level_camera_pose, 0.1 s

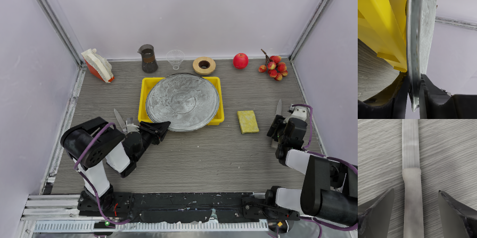R 412 817 411, 32 52 79, 93 -1 -37, 52. L -73 774 420, 45 19 87, 3 -98 20, 9. Camera 853, -2 87 50, 100 3 0
R603704353532552579593499463052 L482693355545519587503402520009

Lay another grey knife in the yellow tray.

R604708355532551580593500463052 L482693355545519587503402520000
